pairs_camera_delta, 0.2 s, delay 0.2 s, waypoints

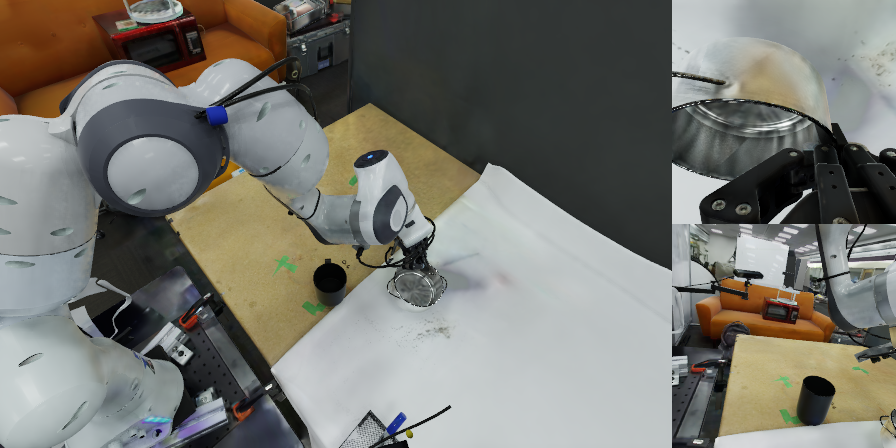R 219 104 831, 45 66 60, 39 -75 54, 6. Camera 848, 0 -58 -82

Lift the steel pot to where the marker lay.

position x=-70 y=-67 z=-26 rotation rx=+4.4 ry=-13.6 rz=+4.1 grip=-6
